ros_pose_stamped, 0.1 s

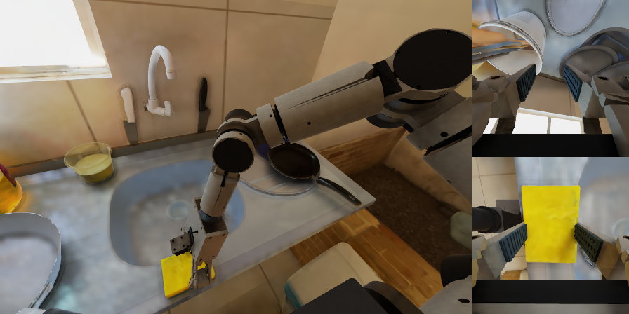R 344 -29 24, 0 26 -97, 100 0 0, 63. L 412 778 289, 49 13 -86, -41 91 -9, 41. Base. Head -24 39. Camera 159 -20 484, 69 -35 -63, -39 -92 8
right_pose: {position: {x: 0.3439, y: -0.0289, z: 0.0241}, orientation: {x: -0.700, y: -0.702, z: -0.093, w: 0.092}}
right_gripper: {position: 0.0626}
left_pose: {position: {x: 0.4122, y: 0.7779, z: 0.2891}, orientation: {x: -0.213, y: 0.941, z: 0.010, w: 0.264}}
left_gripper: {position: 0.0406}
base: {forward: 0.0000, left: 0.0000, turn_left: 0.000}
head: {pan: -0.421, tilt: 0.681}

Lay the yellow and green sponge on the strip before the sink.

right_gripper: {position: 0.0272}
left_pose: {position: {x: 0.4121, y: 0.7780, z: 0.2891}, orientation: {x: -0.214, y: 0.941, z: 0.010, w: 0.264}}
left_gripper: {position: 0.0421}
head: {pan: -0.421, tilt: 0.679}
